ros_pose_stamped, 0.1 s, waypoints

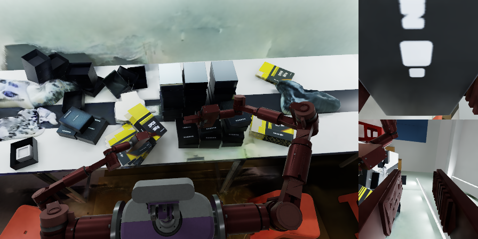R 489 -105 317, -18 98 10, -9 -12 99, 26. L 538 97 90, 53 -69 -50, 2 -57 82, 58. Camera -121 -29 1202, 57 -4 -82, -7 -100 0
right_pose: {position: {x: 0.4888, y: -0.1046, z: 0.3166}, orientation: {x: 0.095, y: -0.664, z: -0.741, w: 0.027}}
right_gripper: {position: 0.0264}
left_pose: {position: {x: 0.5377, y: 0.0969, z: 0.0897}, orientation: {x: 0.853, y: 0.139, z: 0.241, w: 0.441}}
left_gripper: {position: 0.0583}

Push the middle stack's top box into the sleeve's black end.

right_pose: {position: {x: 0.4890, y: -0.1046, z: 0.3165}, orientation: {x: 0.099, y: -0.665, z: -0.740, w: 0.030}}
right_gripper: {position: 0.0271}
left_pose: {position: {x: 0.5303, y: 0.0923, z: 0.0873}, orientation: {x: 0.860, y: 0.113, z: 0.282, w: 0.411}}
left_gripper: {position: 0.0552}
